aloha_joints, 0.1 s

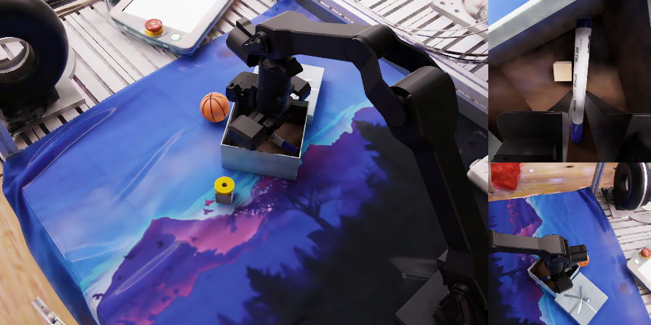R joints -3 135 107 -61 0 -15, 455 -22 27, 3 0 -100, 21 -98 0, 11. Camera 46 397 711, 45 -40 -80, -64 -76 1
[-0.049, 2.348, 1.866, -1.061, -0.001, -0.259, 0.13]

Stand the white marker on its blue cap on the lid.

[-0.049, 2.334, 1.899, -1.108, -0.001, -0.260, 0.07]
